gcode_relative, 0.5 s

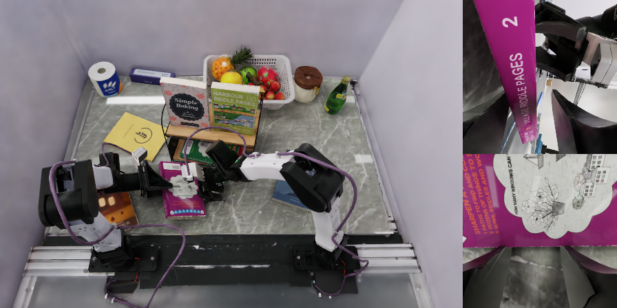R 218 77 24, -16 71 -68, 98 22 0, 59. L 213 187 79, 25 -93 -26, 5 -25 97, 50. Camera -185 2 969, 51 -2 -86, -1 -100 2

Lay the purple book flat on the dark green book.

T1 G91 G1 X0.1 Y-0.6 Z-0.4 A-0.2 B0.0 C-0.1 S59.9
T2 G91 G1 X0.8 Y-3.5 Z-5.0 A2.3 B0.5 C0.0 S49.4
